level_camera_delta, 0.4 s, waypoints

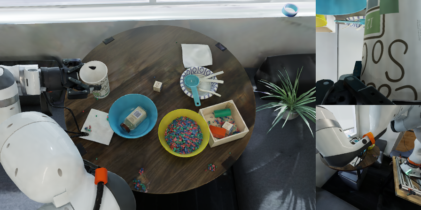R -203 620 424, 88 37 29, -31 0 95, 78. Camera 796, 0 89 46, 100 0 0

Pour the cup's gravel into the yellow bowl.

R502501495499500500499
